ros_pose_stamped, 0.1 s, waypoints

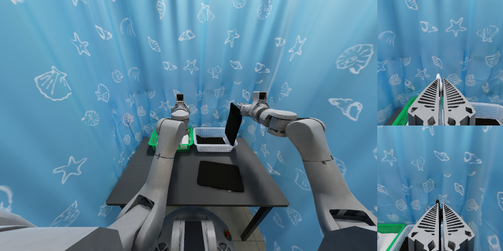R 554 -307 421, 99 -1 -15, -1 -100 0, 10. L 578 77 406, 99 6 -15, 6 -100 0, 9. Base. Camera -117 24 656, 86 0 -51, 0 -100 0
right_pose: {position: {x: 0.5540, y: -0.3073, z: 0.4209}, orientation: {x: 0.757, y: -0.004, z: 0.653, w: 0.000}}
right_gripper: {position: 0.0097}
left_pose: {position: {x: 0.5782, y: 0.0767, z: 0.4062}, orientation: {x: -0.757, y: -0.023, z: -0.652, w: 0.022}}
left_gripper: {position: 0.0092}
base: {forward: 0.0000, left: 0.0000, turn_left: 0.000}

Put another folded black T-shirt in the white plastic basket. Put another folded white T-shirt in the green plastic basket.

right_pose: {position: {x: 0.5676, y: -0.3098, z: 0.4219}, orientation: {x: 0.754, y: -0.006, z: 0.656, w: 0.000}}
right_gripper: {position: 0.0005}
left_pose: {position: {x: 0.5932, y: 0.0710, z: 0.4054}, orientation: {x: -0.752, y: -0.025, z: -0.658, w: 0.023}}
left_gripper: {position: 0.0001}
